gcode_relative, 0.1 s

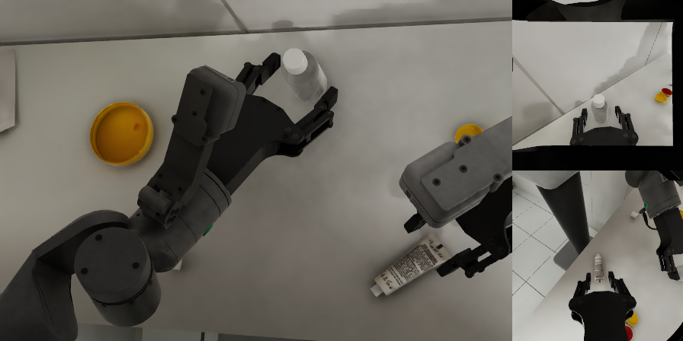R 245 -164 54, -44 60 -67, 80 60 1, 39. L 397 -33 39, 80 -47 -38, -52 -86 -2, 61. Camera 160 -194 701, 21 28 -94, 7 -96 -27

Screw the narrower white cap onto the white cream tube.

T1 G91 G1 X0.0 Y0.0 Z0.0 A0.0 B0.0 C0.0 S40.0
T2 G91 G1 X-8.4 Y9.0 Z4.1 A-1.9 B0.5 C0.4 S61.6
